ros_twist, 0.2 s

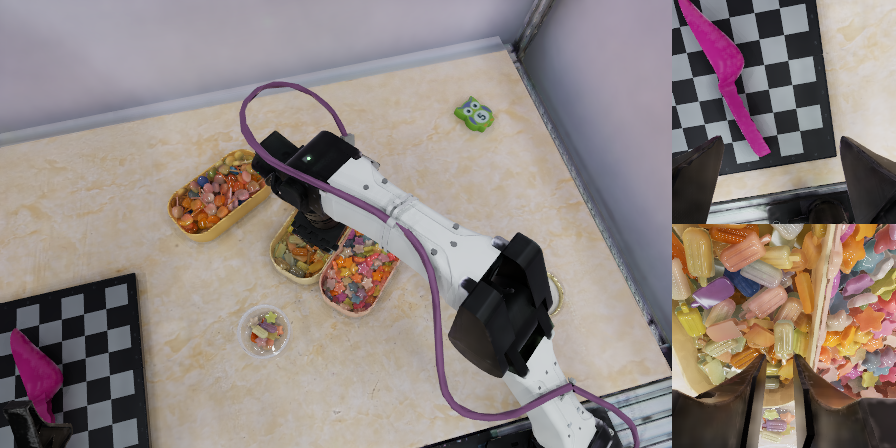R 390 -43 61, 14 -15 -98, -71 -71 1, 19. L 200 349 197, 62 -11 -78, -16 -99 1, 85. Camera 152 0 740, 36 -10 -93, -24 -97 1

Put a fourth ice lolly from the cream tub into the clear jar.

right_twist: {linear: {x: 0.001, y: 0.001, z: 0.002}, angular: {x: 0.00, y: 0.00, z: 0.00}}
right_gripper: {position: 0.019}
left_twist: {linear: {x: 0.000, y: 0.000, z: 0.000}, angular: {x: 0.00, y: 0.00, z: 0.00}}
left_gripper: {position: 0.086}
